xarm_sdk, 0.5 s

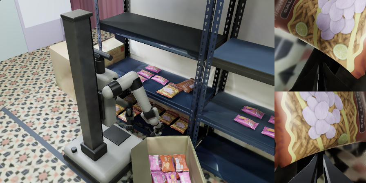R 224 -195 106, -44 44 -78, 82 -16 -55, 8. L 214 -37 106, -45 -42 -79, -63 -48 61, 7. Camera -892 -1052 1592, 63 53 -56, 65 -76 0
right.set_servo_cartesian([224.1, -195.4, 105.6, -145.0, -16.9, 67.4])
right.set_gripper_position(78)
left.set_servo_cartesian([213.9, -37.2, 105.9, 142.4, -2.7, -50.4])
left.set_gripper_position(64)

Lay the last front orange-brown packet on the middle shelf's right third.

right.set_servo_cartesian([222.8, -187.0, 103.4, -145.0, -16.5, 67.2])
right.set_gripper_position(81)
left.set_servo_cartesian([213.0, -51.5, 106.5, 141.9, -2.9, -50.3])
left.set_gripper_position(68)
